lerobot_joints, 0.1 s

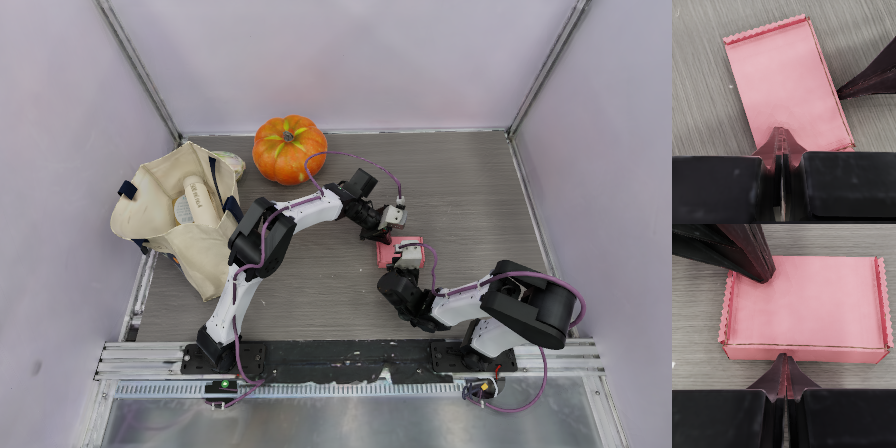R joints 60 84 14 29 51 34, 235 -141 23, 91 1 -42, 2 -100 1, 0. L joints -42 131 96 -26 49 53, 305 -120 45, -27 -77 -57, -95 33 1, 0. Camera -168 12 962, 50 1 -87, -1 -100 -2
{"right_j1.pos": 59.9, "right_j2.pos": 84.2, "right_j3.pos": 13.8, "right_j4.pos": 28.9, "right_j5.pos": 51.2, "right_j6.pos": 34.3, "right_grip.pos": 0, "left_j1.pos": -41.8, "left_j2.pos": 130.7, "left_j3.pos": 96.4, "left_j4.pos": -26.2, "left_j5.pos": 48.7, "left_j6.pos": 53.0, "left_grip.pos": 0}

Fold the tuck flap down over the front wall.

{"right_j1.pos": 59.6, "right_j2.pos": 85.5, "right_j3.pos": 13.5, "right_j4.pos": 30.8, "right_j5.pos": 50.8, "right_j6.pos": 33.7, "right_grip.pos": 0, "left_j1.pos": -41.8, "left_j2.pos": 130.9, "left_j3.pos": 97.0, "left_j4.pos": -27.4, "left_j5.pos": 47.9, "left_j6.pos": 52.8, "left_grip.pos": 0}
